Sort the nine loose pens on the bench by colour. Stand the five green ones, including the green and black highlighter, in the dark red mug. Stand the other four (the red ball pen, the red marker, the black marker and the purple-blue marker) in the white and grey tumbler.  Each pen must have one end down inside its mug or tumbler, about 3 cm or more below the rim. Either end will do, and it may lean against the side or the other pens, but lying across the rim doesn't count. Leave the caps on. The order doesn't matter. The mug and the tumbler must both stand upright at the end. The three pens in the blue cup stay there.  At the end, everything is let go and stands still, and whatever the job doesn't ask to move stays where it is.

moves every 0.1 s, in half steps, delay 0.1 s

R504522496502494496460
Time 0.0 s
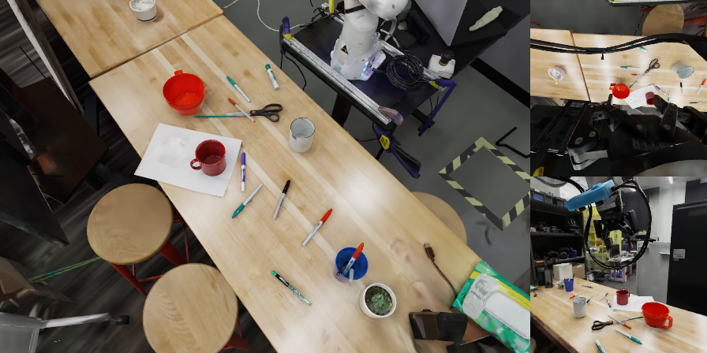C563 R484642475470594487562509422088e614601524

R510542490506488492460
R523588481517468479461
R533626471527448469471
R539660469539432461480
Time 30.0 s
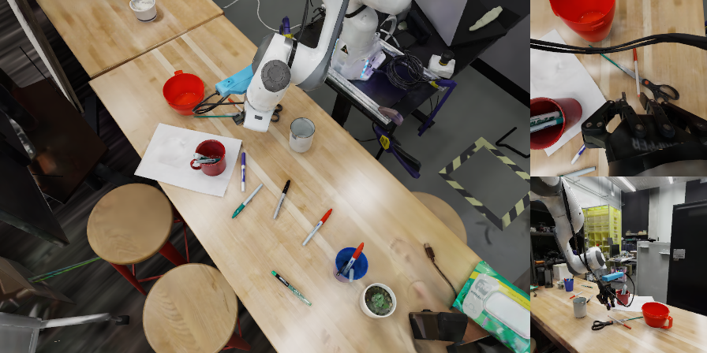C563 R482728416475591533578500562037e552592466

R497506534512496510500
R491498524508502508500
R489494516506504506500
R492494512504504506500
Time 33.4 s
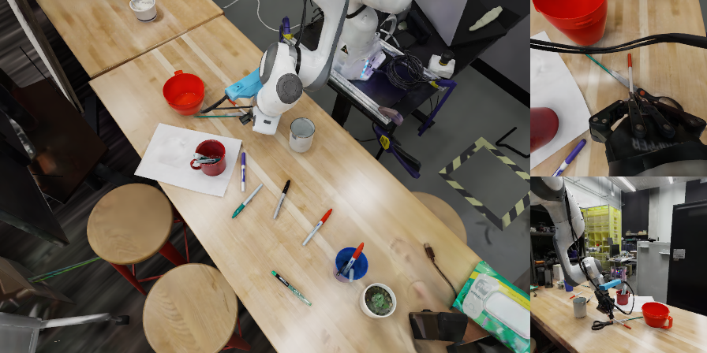C563 R482736424468587538576500565007e550594463

R502500498500500500494
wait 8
R500480500
R500462500
R504432498496500496494
R508402498494500494494
R530384489481500479494
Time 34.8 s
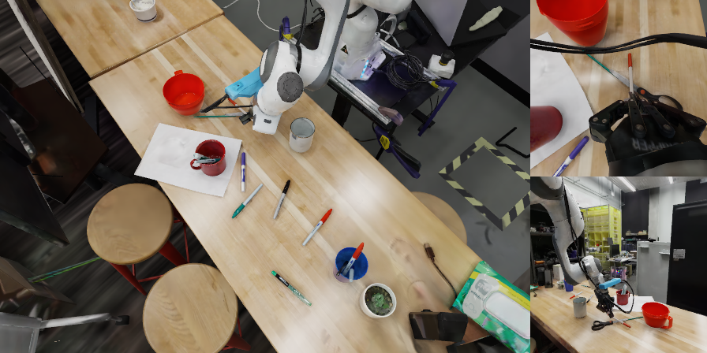C563 R482734423468587537577501564006e552592465

R553376482467500469494
R579374473451502456494
R597374467440502448494
R611370460432502446494
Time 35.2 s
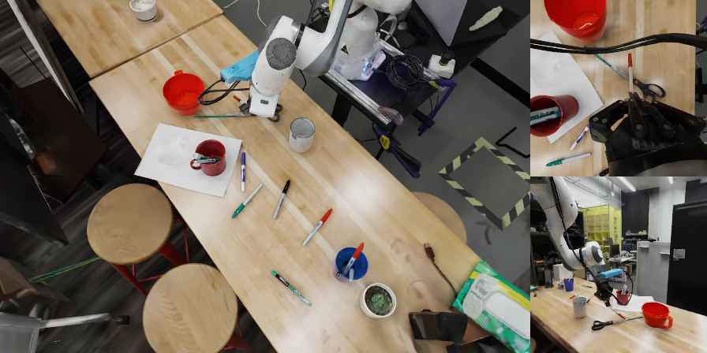C563 R488719417483596522579500561006e559587477

R618366454426502446494
R626360450424502445494
R632356444422502445494
R634362440422500447494
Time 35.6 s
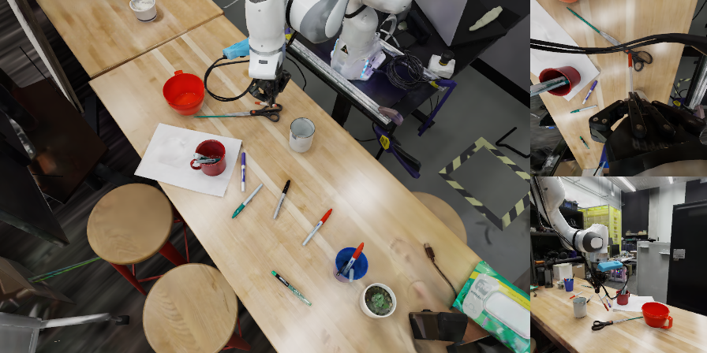C563 R500703410506599491583500556006e569584492

R632372440420500449494
R616406450429498456494
R599436457439498464494
R575472470457496475494
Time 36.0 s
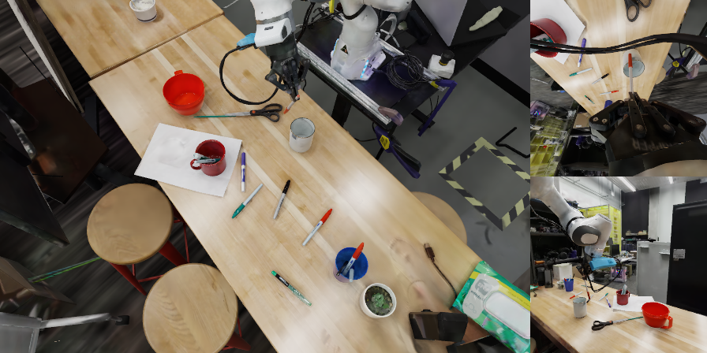C563 R517684400530583453585499552006e575585509

R555494476469494483494
R533498483480494491494
R518496487484496497494
R510490488488496500494
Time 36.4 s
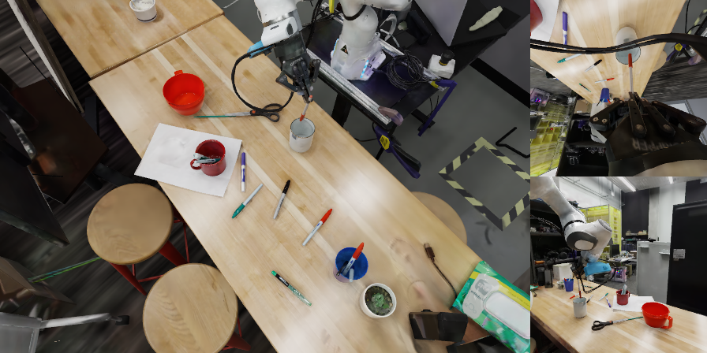C563 R525684398537574444585497552006e574586513

R506488488488496500494
R506486490488496500494
R506486490488496500494
R504488492492498500494
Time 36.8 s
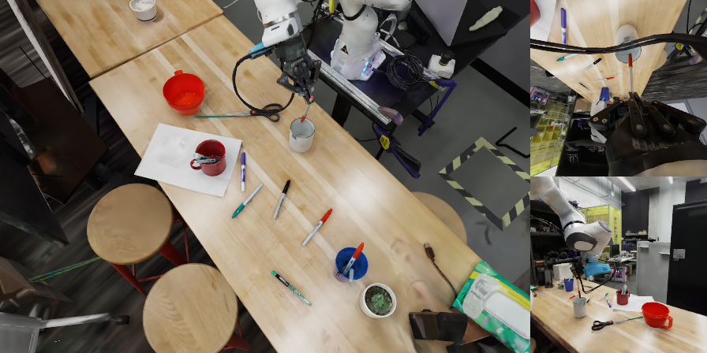C563 R525684397537573443585498553006e574586513

R504490496494498502494
R502494498
R502496500
hold
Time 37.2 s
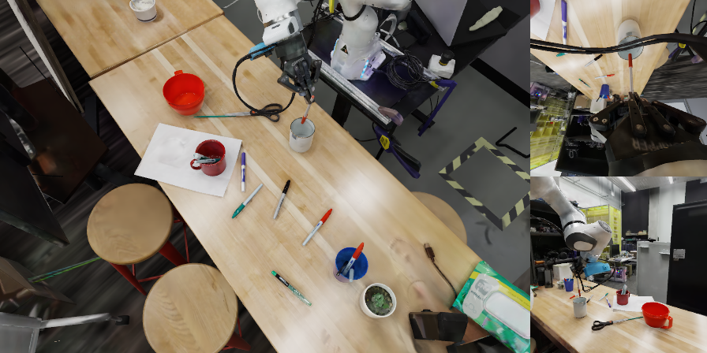C563 R526683396538571441584500554006e574587515

hold
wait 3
R500510500
R502520502
R504542502
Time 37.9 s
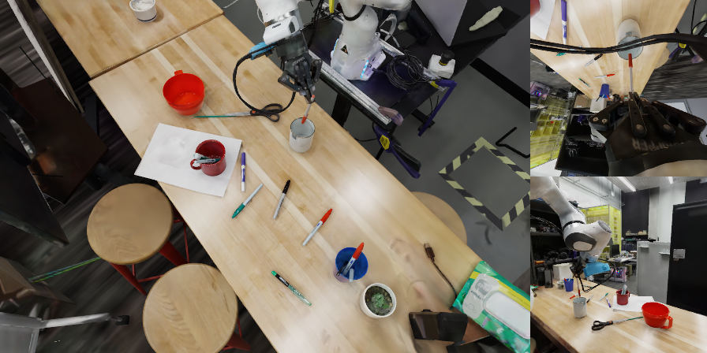C563 R526683396538571440584500554006e574587515

R504560502
R502578500
R498588498
R494594498
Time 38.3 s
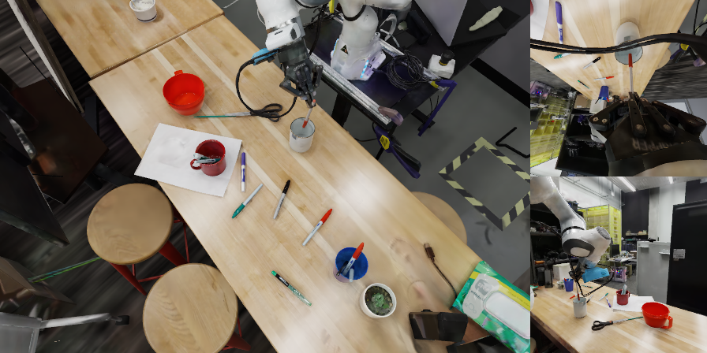C563 R527690397537570439585501553006e572587514

R492596496
R490588496
R490580496
R490562494
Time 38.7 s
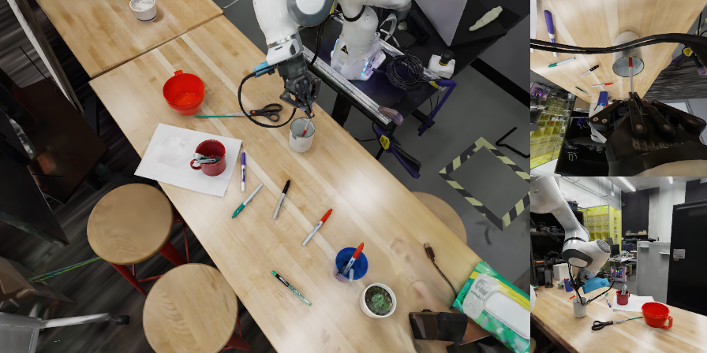C563 R528700397538570439585501553006e568585507

R490544494
R488526492
R488514492
R486506490502500500518
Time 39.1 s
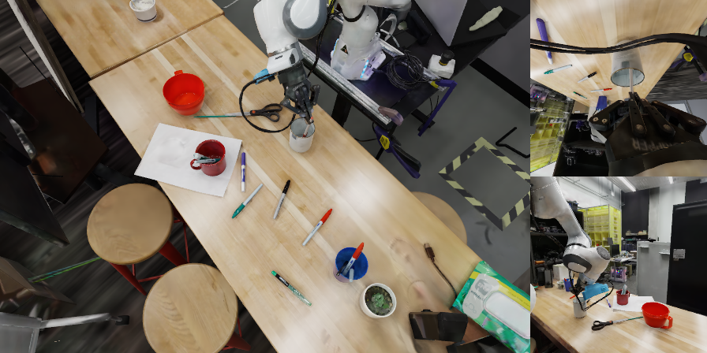C563 R528708398538571440584500554006e565585500

R486504490502500500518
R488504490502500500517
R488504490502500500508
R490504492
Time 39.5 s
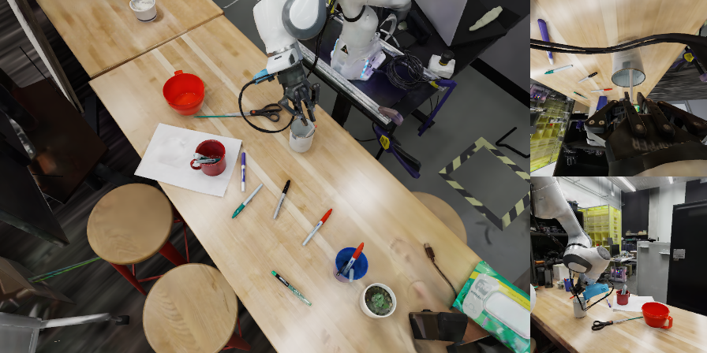C563 R528708398538571440585500553025e565585500

R494504494
R498504496
hold
hold
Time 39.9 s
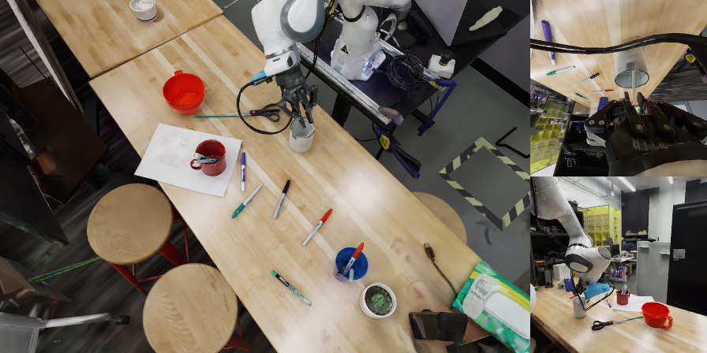C563 R526709397537572441585500553025e564585498

R504496502
R504496502
R504496502
R502496502
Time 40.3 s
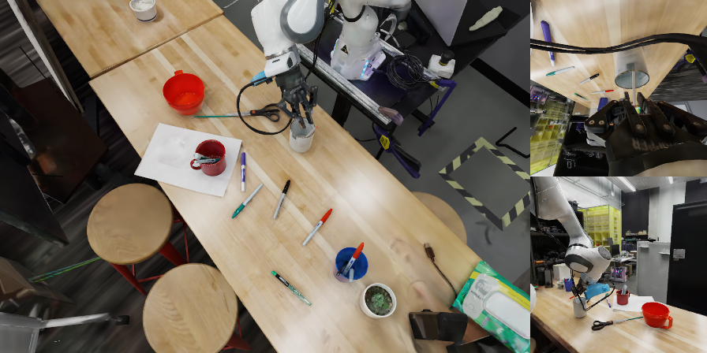C563 R526709397537572441585500553025e564585497

R502496502
R502496502
R502496500
R500496500
R500496500
R500496500
R500496502
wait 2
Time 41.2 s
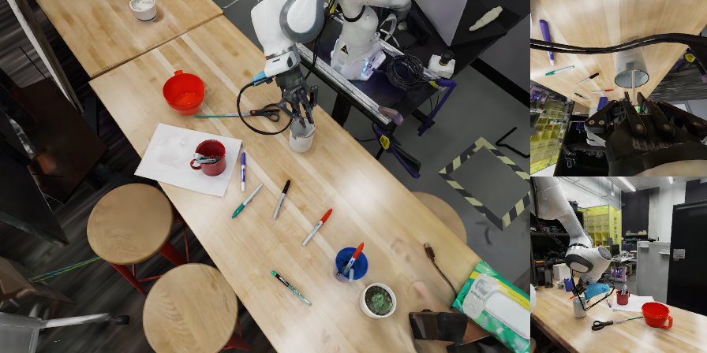C563 R526709396538571441584500554025e564585497

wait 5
R502502502
R504502502
R496492508502496502500
R488482514504494504500
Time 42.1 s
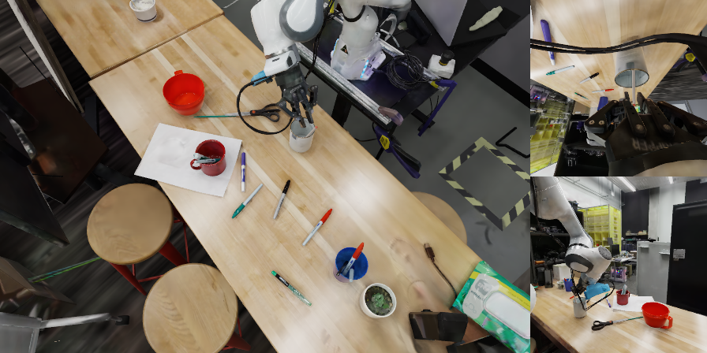C563 R526709397538571441585500553025e564585498

R457484527518484513500
R431488536529476521500
R397502541543464533506
R375520540553456542506
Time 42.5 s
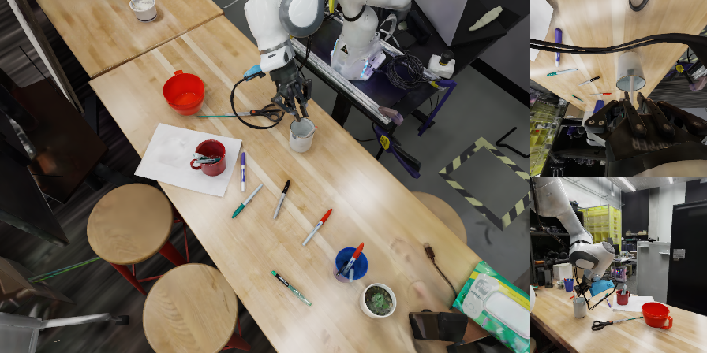C563 R521707402537578450578502562026e565585499

R361538539556450552500
R353554537558448556500
R349562535554446562500
R345562535550446566500
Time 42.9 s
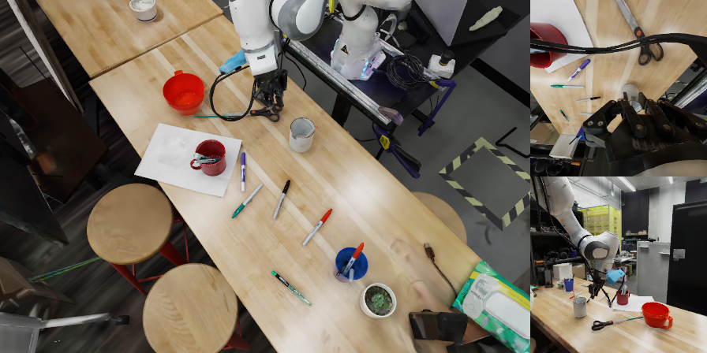C563 R502710412523595479558503581031e563585492

R347558531542448567500
R353552527534450569500
R371544518524454565500
R390540512516458559500
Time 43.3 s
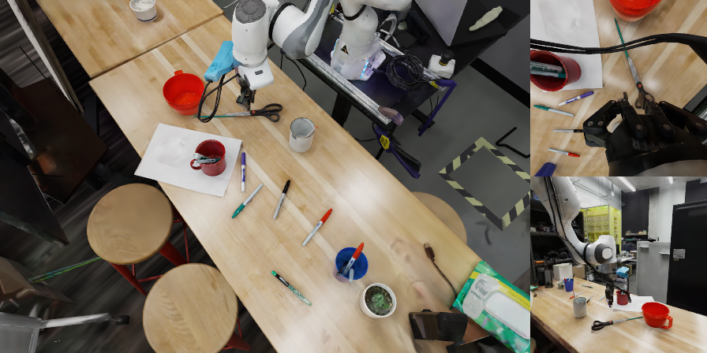C563 R480717421491600503532500595031e559586483

R412540509510464550500
R424538506504468546500
R436538502501472540500
R444538496499474536500
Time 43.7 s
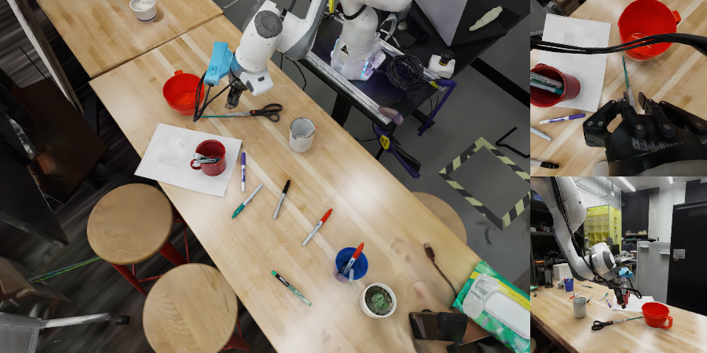C563 R466720425466594507515498599031e556587479

R454542492497478530500
R458542487495480526500
R463544479495482522500
R467546473495486518500
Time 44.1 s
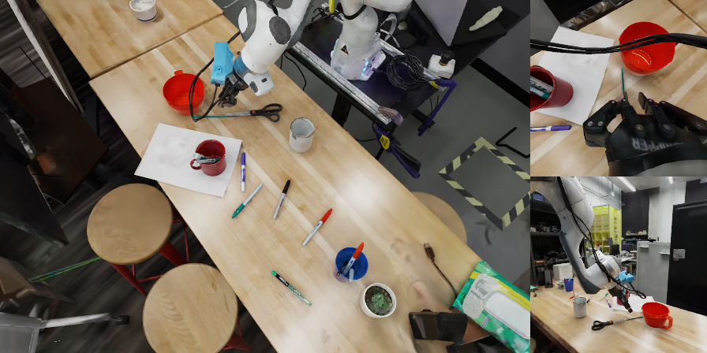C563 R458724430447585503502498600031e551590475

R477546467496490510500
R487544466496492504500
R495536464496494500500
R499528466496496498500
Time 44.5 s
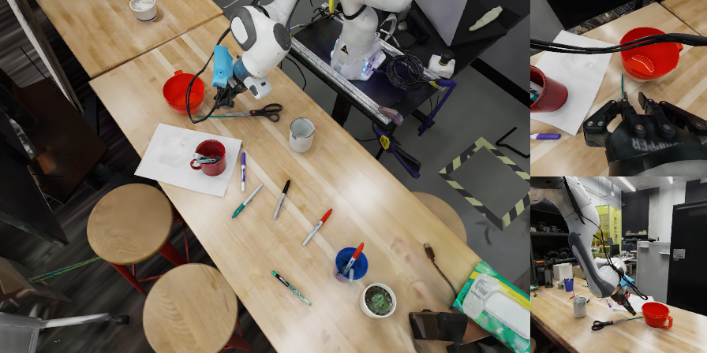C563 R454728431441581500498498600031e547592470

R503520466494496498500
R507518466494496498500
R509516466494496498500
R509518468494496496500
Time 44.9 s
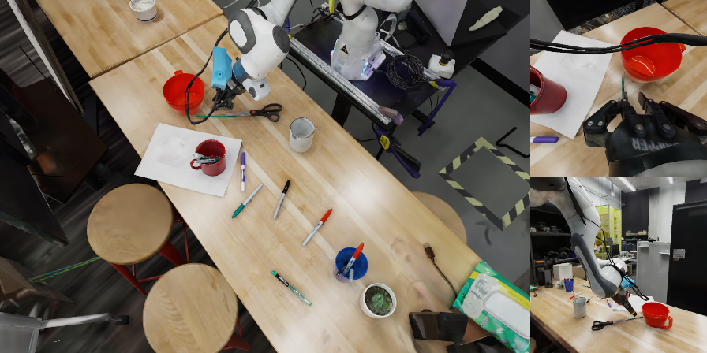C563 R453729431441581500497498600031e546593468

R507516472
R505512480
R502508490
R500502496
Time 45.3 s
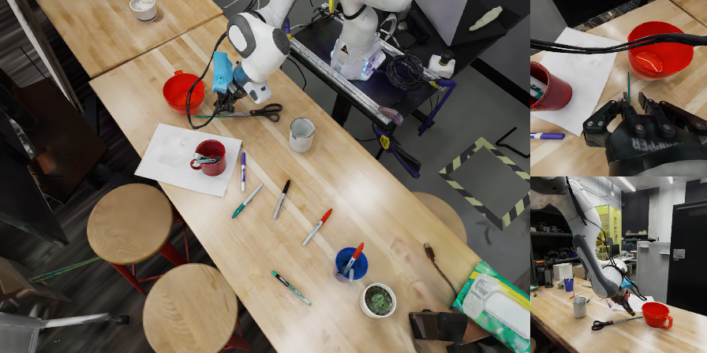C563 R454731427442581497496500600031e546594465

hold
R500496502
R500496504
R502496504
R502496504
R502496504
R502496504
R502496504
R502496504
R502496504
R502496502
R502496502
R504498502
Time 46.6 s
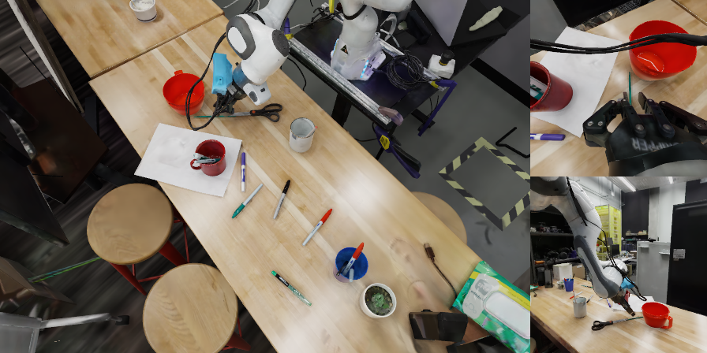C563 R454732427442581497496500600031e545595465

R504498502
R504500502
hold
hold
